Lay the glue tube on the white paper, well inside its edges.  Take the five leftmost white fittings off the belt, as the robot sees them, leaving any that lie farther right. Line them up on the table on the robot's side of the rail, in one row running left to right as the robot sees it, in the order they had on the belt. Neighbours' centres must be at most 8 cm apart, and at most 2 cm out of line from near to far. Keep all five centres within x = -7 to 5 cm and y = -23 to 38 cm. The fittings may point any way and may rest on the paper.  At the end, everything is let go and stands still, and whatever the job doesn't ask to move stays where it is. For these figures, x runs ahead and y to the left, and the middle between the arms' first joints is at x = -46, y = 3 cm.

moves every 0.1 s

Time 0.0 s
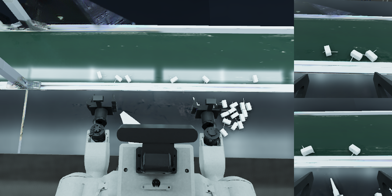C572 R568802351501537593600502498089e560790192 L446801355501535594600499500090e451791196

R491501509498496500472
R483502518495492500472 L502501500
R472504533493487499485 L502501500
R467504542492484498500
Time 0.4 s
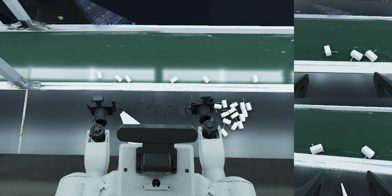C572 R559804358489545589599502512060e566794202 L446801355501535594600499500090e451791196

R461509550490480497500
R457513555489478496500e539514584
R455520557488476494500e541509592
R452525560487474493500e542503601
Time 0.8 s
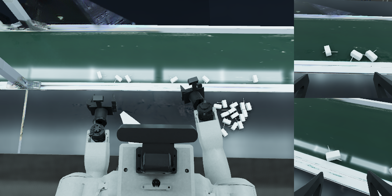C572 R546809372472554579594501533060e576798224 L446801355501535594600499500090e451791196

R458530555488477493500e536498592
R465534550490480493500e531495583
R478533537492486494500e522495561
R490529525495491496500e514495540
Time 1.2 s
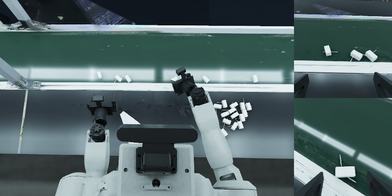C572 R536817383461562568587501549060e584798242 L446801355501535594600499500090e451791196

R500516514498497498500e507497519
R503505503
hold
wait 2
R496506501
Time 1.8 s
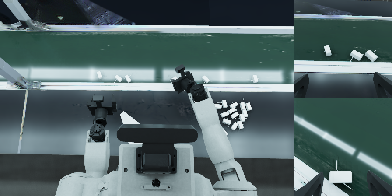C572 R536821387461564566586500552060e586797247 L446801355501535594600499500090e451791196

R493512504
R493517503
R496519501
R499515501
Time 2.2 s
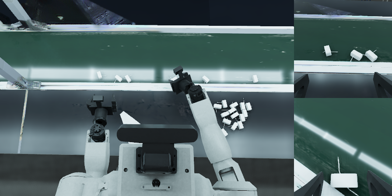C572 R534826387460564566585501552060e584798247 L446801355501535594600499500090e451791196

R500512500
R499507500
R498503500
hold
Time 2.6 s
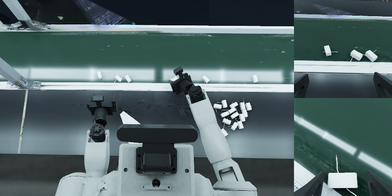C572 R534829388460564566586500552060e584798247 L446801355501535594600499500090e451791196

hold
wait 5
R500499500500499500460
R500499500500499500460
R501499500500500499460
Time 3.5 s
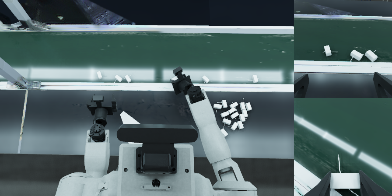C572 R534829388460564566586500552038e584798247 L446801355501535594600499500090e451791196

R501499500500500499463
R500499500500500500463
R500500500499500500463
R499489498
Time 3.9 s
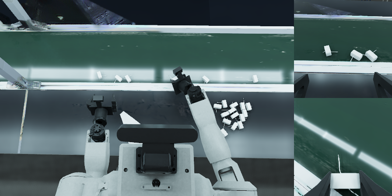C572 R534829387461565565586500552038e584798247 L446801355501535594600499500090e451791196

R498478497
R489469488501492500490
R481467479501484501490
R478474470501477500490
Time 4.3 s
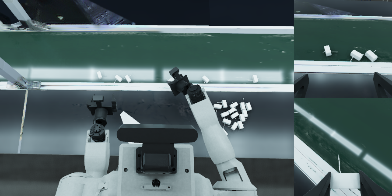C572 R527819380450565557576501565038e591796248 L446801355501535594600499500090e451791196

R476480466501473499490
R473491463501471499490
R473497464502471499490
R476507467502472499490
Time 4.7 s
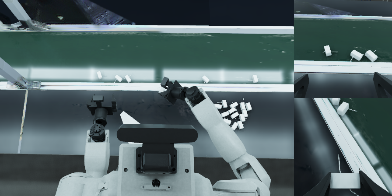C572 R513817363430564532542501591038e606789253 L446801355501535594600499500090e451791196

R478515471501474499490
R487521484501481499490
R494523494501487499490
R499519499500494499490
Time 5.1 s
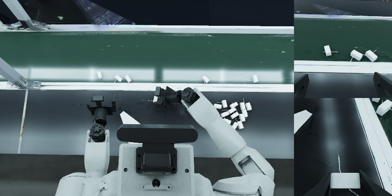C572 R507825356425565513518501598038e609786259 L446801355501535594600499500090e451791196

R502515502
R500510502
R499508500
R498504499
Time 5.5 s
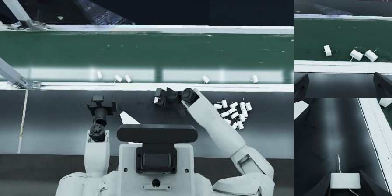C572 R508829356425565512517501599038e609786259 L446801355501535594600499500090e451791196

R498501500
hold
hold
hold
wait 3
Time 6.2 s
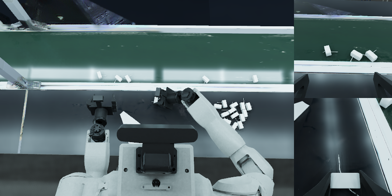C572 R508829356425565512517501599038e609787259 L446801355501535594600499500090e451791196

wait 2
R500499500500500500524
R500498500500500500524
R500498500500500500521
hold
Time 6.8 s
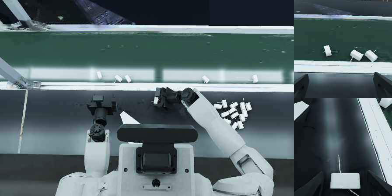C572 R508829356425565512517501599060e609787259 L446801355501535594600499500090e451791196

hold
hold
R503489501
R505479502
R519470507500494496500
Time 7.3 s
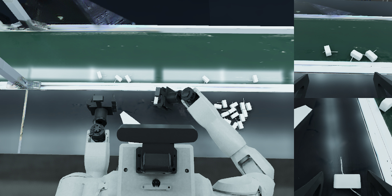C572 R507826356425565512517501599060e609786259 L446801355501535594600499500090e451791196

R534467515500489491500
R544472525502487487500
R536481524503490489500
R533487519502489489500
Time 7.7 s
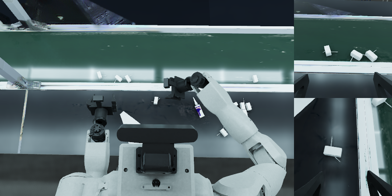C572 R522815362435576499498500600060e620775273 L446801355501535594600499500090e451791196

R527494510500490491500
R535494516502488489500
R531494517503491491500
R541491524503488487500
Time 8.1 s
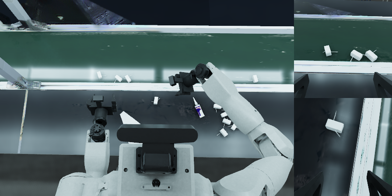C572 R533814365446583491484500599060e624769281 L446801355501535594600499500090e451791196

R551496524504482484500
R562496530507479481500
R567495536510479481500
R565496534510480482500
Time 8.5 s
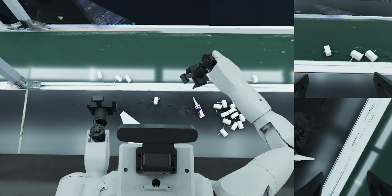C572 R554814374470595486456500590060e627759290 L446801355501535594600499500090e451791196

R558503528510481484500
R553508523509482486500e513478507
R543512517507487489500e511483504
R536511516506491492500
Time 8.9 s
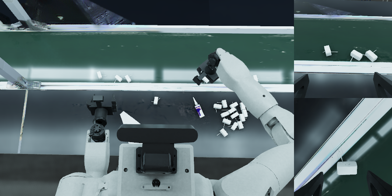C572 R576819383495600494433501575060e632751293 L446801355501535594600499500090e451791196

R519510511504496497500
R506512503
R501509498
R500506498
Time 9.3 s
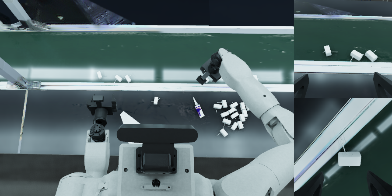C572 R579821385497600496432500573060e632751293 L446801355501535594600499500090e451791196

R499502499
hold
hold
R494503502
R488505503
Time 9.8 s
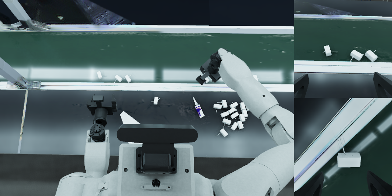C572 R579822386497600496432500574060e631751293 L446801355501535594600499500090e451791196

R489511502
R494515501
R501516500
R502517498
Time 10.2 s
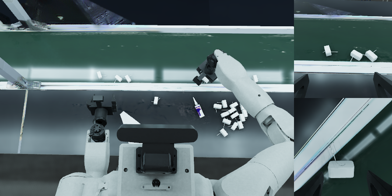C572 R576827387496600497432500574060e629753294 L446801355501535594600499500090e451791196

R501515497
R499511498
R499506499
R500502500
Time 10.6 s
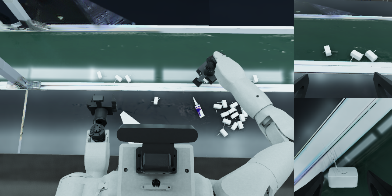C572 R576830386496600496432500574060e628755294 L446801355501535594600499500090e451791196

hold
hold
R500500500500500500460
R500500500500500500460
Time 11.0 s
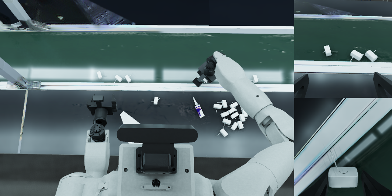C572 R576830386496600496432500574042e628755294 L446801355501535594600499500090e451791196

R500500500500500500460
R500500499500500500463
R500500500500500500463
R500500500500500500463
R498489498
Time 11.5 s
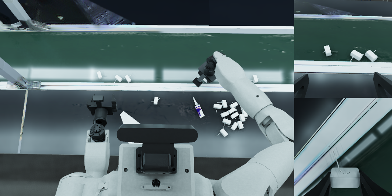C572 R576830386497600496432500573038e628754294 L446801355501535594600499500090e451791196

R496478497
R483469490
R472463486
R457467479
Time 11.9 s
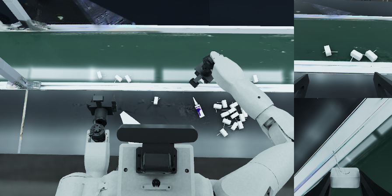C572 R569820381498600496433501574038e630753294 L446801355501535594600499500090e451791196

R450475473
R445485469
R442493467e488505509
R442502466499500500490e484507510
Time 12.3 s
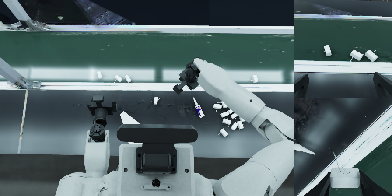C572 R547816369497600496433501574038e626755295 L446801355501535594600499500090e451791196

R444504468
R447508474
R450516473
R464526477e482511505
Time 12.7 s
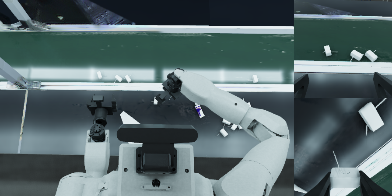C572 R527821359497600497433500574038e618760298 L446801355501535594600499500090e451791196

R477529484e488508503
R493521497
R499513505
R500510502
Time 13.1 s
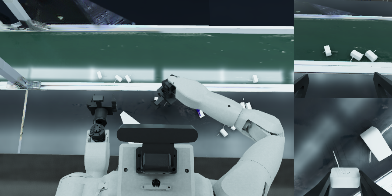C572 R524829356497600496433501574038e615763299 L446801355501535594600499500090e451791196

R499508500
R499504499
Re502496503
Re502496503
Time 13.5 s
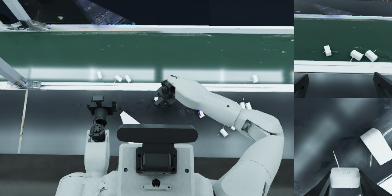C572 R523830357497600497433500574038e615763299 L446801355501535594600499500090e451791196

hold
hold
hold
R501499500500501500524
R501498500500501500524
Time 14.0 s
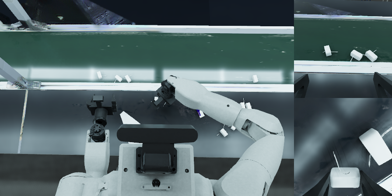C572 R523831357497600497433500574048e615763299 L446801355501535594600499500090e451791196

R501498500500500500521
hold
hold
hold
hold
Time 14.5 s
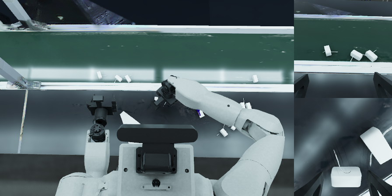C572 R524831357497600497433500574060e615762299 L446801355501535594600499500090e450791196

R502489500 L510500499498506500463
R505479499 L519500499497512500463
R520468499 L532500499495521501478
R534461502 L539500498494526502500
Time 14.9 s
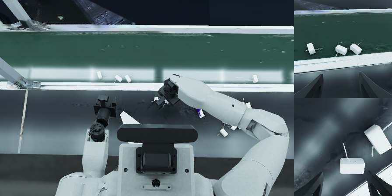C572 R525824355496600496433501574060e618760299 L454803354515540590599497484049e444791196

R552465501 L545499499494530503500
R562472500e547465481 L548499500494532504500
R567480497e548464475 L550501500494534506500e435499548
R570482498 L552502500494535507500e435498560
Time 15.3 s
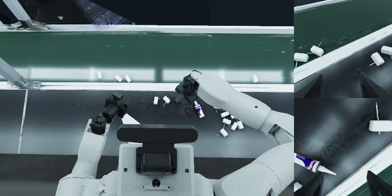C572 R546813354497600496433501574060e634749292 L473802352548547574585497447052e423792207

R572484497e544466465 L554503499494537508500e437495572
R575486497e541465462 L555503500494539509500e443492584
R576490495e538466460 L556503500495541510500e451490595
R577492494e534466459 L561505500495544511500e460487606
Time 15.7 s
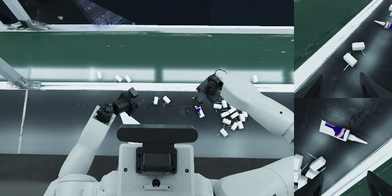C572 R574807353496600497433500574060e650735277 L493803350570555546556497417052e408791230

R577493493e530467459 L567507499496548513500e470484619
R577495494e526467461 L572509498496553515500e482480631
R575497493 L578510497497558517500e495477643
R573498494 L584512496498564520500e510472654
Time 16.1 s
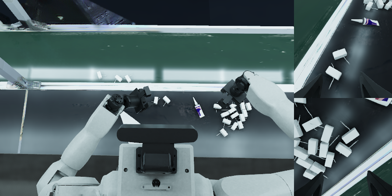C572 R602805350496600496432500573060e659723263 L507805349577559524531497405052e405790248

R569498495 L584512497500565520500e521470654
R542499498 L576513497501562520500e526469645
R542499497 L577514497502564521500e538466645
R523500498 L569513498503559521500e540466634
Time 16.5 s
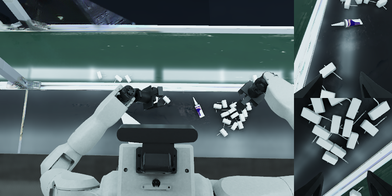C572 R619804348496600496432500574060e662716256 L520806348577564502504499400052e407788266

R532500497 L574513498505562522500e554463635
R524499499 L564512500505556520500e552464621
R532500498 L570514500507561522500e569459625
R531500498 L577515501510566522500e585453626
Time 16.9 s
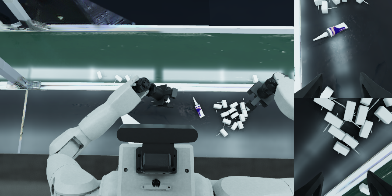C572 R628804348496600496432500574060e664713253 L532808346571568483478500403052e414785282

R530501498 L584517502512570522500e602447625
R518500498 L588519502515573522500e615441619
R505500500 L590521503517575521500e626436612
L582523505517569519500e622436598
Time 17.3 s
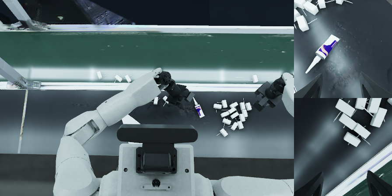C572 R637804347497600496434501575060e664711251 L549813343554575461440502420052e432779302

R498501500 L574525507517563518500e617438583
R498501500 L557525509515551515500e597445567
R498501500 L540524511513539513500e576453551
R498501500 L526515512510527510500e554464535
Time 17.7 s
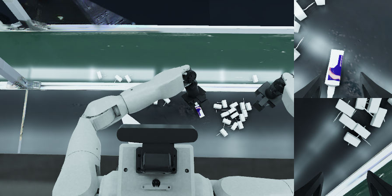C572 R637804347497600496434501575060e664711251 L562820342532582452415502447052e450770316

L514506512507515506500e533476521
L508495509503504501500
L501495504
L496504503
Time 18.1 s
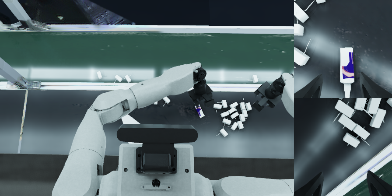C572 R637804347497600496433501575060e664711251 L568819345522586454408502460052e460763321

L496504500
L498502500
hold
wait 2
L497508500
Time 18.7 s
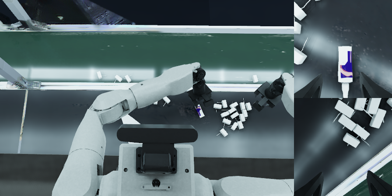C572 R637804347497600496433501575060e664711251 L567820345521586454408501460052e459764321

L494516501
L495521500
L497522500
L500516500e501498502
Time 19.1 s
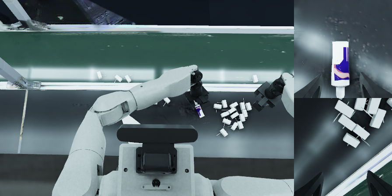C572 R637804347497600496433501575060e664711251 L565827345520586454408500460052e459765320

L501511500e501495504
L501503501
L502498503
L503497502
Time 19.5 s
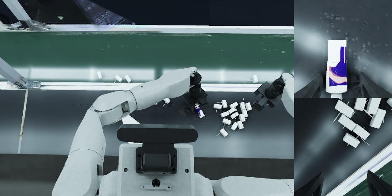C572 R637804347497600496433501575060e664711251 L564832345520586454408499460052e459765320

L503498501
L502498501
L502498501
L501499500
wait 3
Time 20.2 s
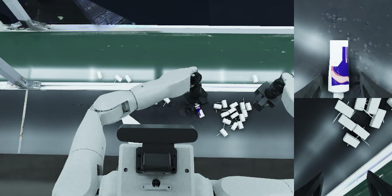C572 R637804347497600496433501575060e664711251 L564831345520586454408500460052e459764320

L500500500500499500460
L500499500500499500460
L499500500500500500464
L499500500500500500475
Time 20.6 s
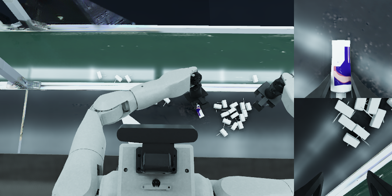C572 R637804347497600496433501575060e664711251 L564831345521586454409500460026e459764320

L499500500500500500475
L500500500500500501476
L498489498
L495479497
L483468490500499499490
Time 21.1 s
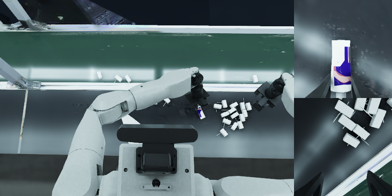C572 R637804347497600496433501575060e664711251 L565825342521586454408501460026e456764321

L469465487500497500490
L451473480500495501490
L445481476500494501490e431492496
L440487470500494501490e427492491
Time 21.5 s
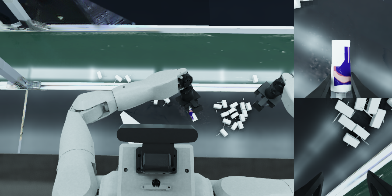C572 R637804347497600496433501575060e664711251 L550814335524586455411501455026e436762321

L437488465500494501490e425492484
L434492463500494501490e424494475
L431494460500493500490e422495468
L427500457500492500490e420495460
